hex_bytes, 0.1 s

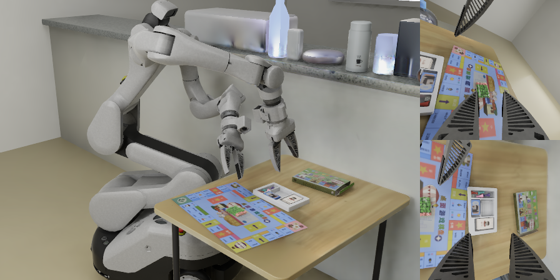R 264 659 1593, 26 94 20, 74 -33 59, 81. L 84 717 1626, 2 52 -85, -78 -53 -34, 51. Base. Camera 828, 0 34 94, 100 0 0

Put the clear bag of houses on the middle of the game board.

done
